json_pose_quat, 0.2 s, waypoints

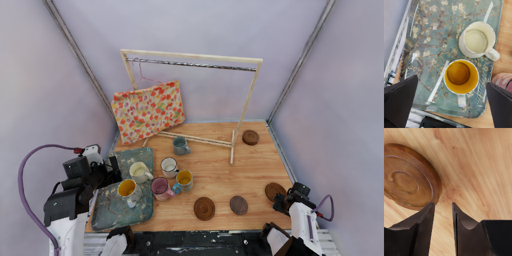R 156 -405 36, 19 -26 -95, -83 47 -29, 25. L 213 364 281, 72 21 -66, 28 -96 0, 90. Camera -55 1 873, 66 1 -75, -1 -100 -3
{"right": {"position": [0.156, -0.405, 0.036], "rotation": [0.019, -0.488, 0.858, -0.160], "gripper": 0.025}, "left": {"position": [0.213, 0.364, 0.281], "rotation": [0.057, -0.902, -0.127, -0.409], "gripper": 0.090}}

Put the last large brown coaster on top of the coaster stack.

{"right": {"position": [0.162, -0.411, 0.029], "rotation": [0.023, -0.479, 0.859, -0.176]}, "left": {"rotation": [0.057, -0.902, -0.126, -0.409]}}
